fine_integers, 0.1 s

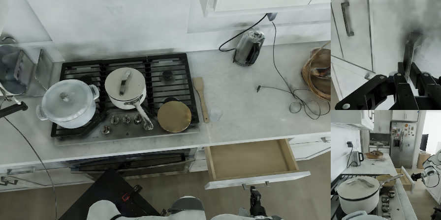R 600 -405 -158, 75 46 -47, 34 34 88, 12. Camera 195 -135 1050, 35 29 -89, 64 -77 0
60022,-40509,-15798,10125,20716,11644,1249

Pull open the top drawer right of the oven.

56344,-44414,-15481,10261,20670,11214,1
